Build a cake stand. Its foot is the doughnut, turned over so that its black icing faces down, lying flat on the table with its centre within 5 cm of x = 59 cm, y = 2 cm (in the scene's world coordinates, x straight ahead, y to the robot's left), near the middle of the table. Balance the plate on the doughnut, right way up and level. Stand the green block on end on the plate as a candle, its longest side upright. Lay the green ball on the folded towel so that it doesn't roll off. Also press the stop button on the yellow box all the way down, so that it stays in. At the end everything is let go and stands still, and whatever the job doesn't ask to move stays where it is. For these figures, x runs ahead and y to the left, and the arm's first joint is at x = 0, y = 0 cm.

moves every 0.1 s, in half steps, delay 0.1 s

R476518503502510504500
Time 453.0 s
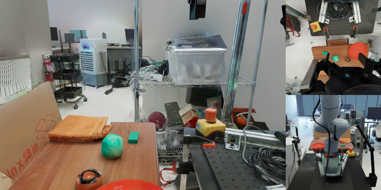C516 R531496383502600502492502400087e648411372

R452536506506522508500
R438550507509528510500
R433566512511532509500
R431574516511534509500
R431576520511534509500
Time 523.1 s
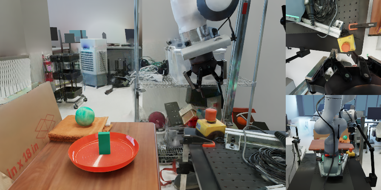C516 R559552429534594496406534507042e614408391

R500552504504498498460
R499552510506498498467
R499550512506498500477
R501546516508496500487
R501542516508496500500
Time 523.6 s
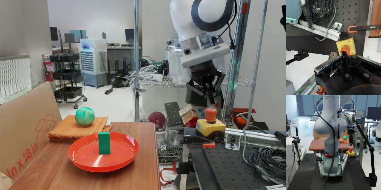C516 R559558428534594494407535507000e603409385

R499532512506496500500
R499530512506498502500
R499530514506498502500
R499526516506498504500
R499526516506498502500
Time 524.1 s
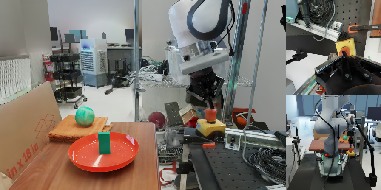C516 R559562427535593495407536507000e596410381

R501524516
R499520514
R499516514
R499514514
R499514514
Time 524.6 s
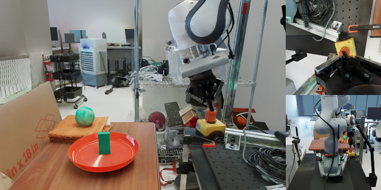C516 R559563427536593496407536507000e593411380

R499514514
R501512514
R503510510
R503510510
R503510510
R503510510
R503510510
R503510510
R503510510
R503510510
R503510510
R503510510
R494468508502498504540
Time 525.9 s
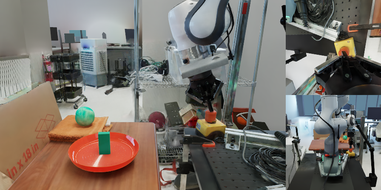C516 R558564428535594496407535507000e595411381

R486428505500498506540
R466394502495496510540
R445374487485496517540
R423372484475494525540
R411374493473492527540
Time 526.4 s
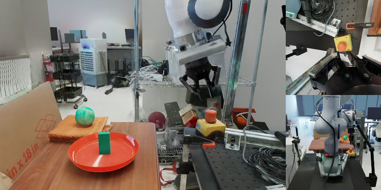C516 R551550429531595496405531501040e608409388

R408380501473488527540
R406386505473484525537
R404392501473482525528
R402394499475482523518
R414406498477484519509
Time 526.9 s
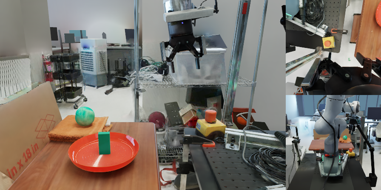C516 R532529431512598484401511489087e620409396

R424416500481486517500
R446438499485488511500
R462454500488490507500
R482474499492494502500
R494488500
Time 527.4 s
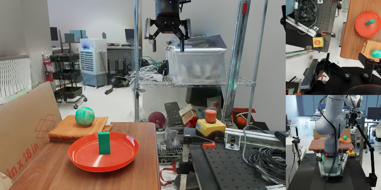C516 R520517431503597475402499482087e619410397

R502496498
R504498498
R504498498
R504498498
hold
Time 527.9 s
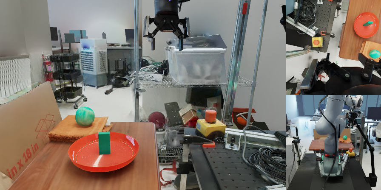C516 R520517431503597475402499481087e619410398

hold
hold
hold
hold
hold
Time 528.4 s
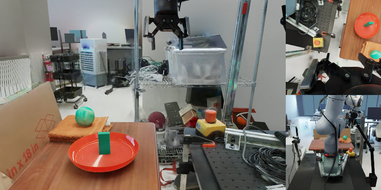C516 R520517431505597474402500481087e618410397

hold
hold
hold
hold
hold
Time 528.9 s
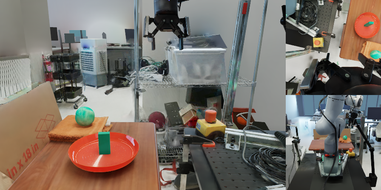C516 R520517431505597474402500481087e618410397

hold
hold
hold
hold
hold
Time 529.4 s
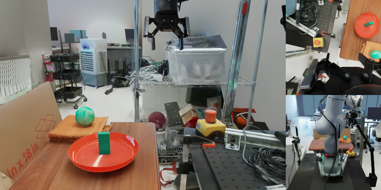C516 R520517431505597474402500481087e618410397

hold
hold
hold
hold
hold
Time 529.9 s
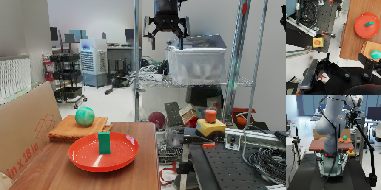C516 R520517431505597474402500481087e618410397

done
